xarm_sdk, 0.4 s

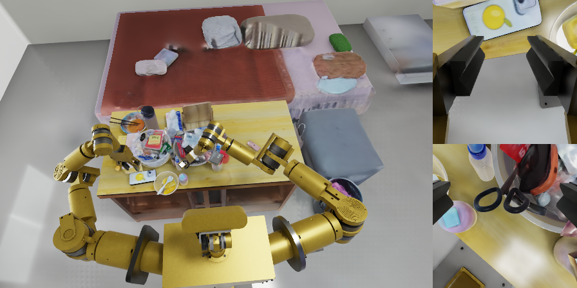R 468 114 154, 32 27 -91, 65 -76 0, 87. L 418 396 194, 7 -1 -100, -17 -99 0, 40. Camera -166 1 1322, 52 -3 -85, -8 -100 -1
right.set_servo_cartesian([467.8, 114.5, 153.6, 179.8, -25.1, 40.5])
right.set_gripper_position(815)
left.set_servo_cartesian([417.7, 395.5, 194.1, -179.8, -3.9, -9.8])
left.set_gripper_position(371)

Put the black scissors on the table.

right.set_servo_cartesian([467.5, 119.1, 113.8, 179.9, -25.4, 40.1])
right.set_gripper_position(825)
left.set_servo_cartesian([417.8, 395.7, 194.1, -179.8, -3.9, -9.8])
left.set_gripper_position(381)
